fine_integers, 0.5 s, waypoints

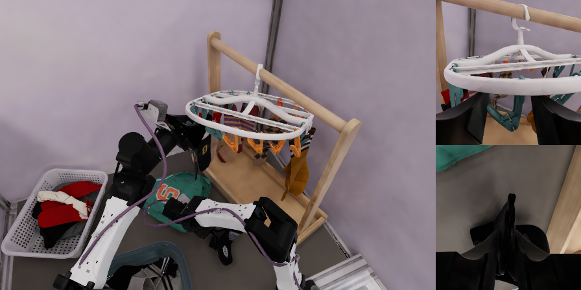R 311 -150 67, 39 -29 -88, 33 -85 42, 17. L 409 -171 499, 40 -87 29, -91 -35 21, 50. Camera -121 -16 1013, 62 -24 -74, -38 -93 -1
31062,-14989,6743,26639,5794,4635,1713,40919,-17051,49931,12863,-6416,15092,4997

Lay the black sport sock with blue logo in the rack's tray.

30450,-15554,14943,26754,5590,4982,0,40923,-17064,49910,12868,-6417,15089,5000
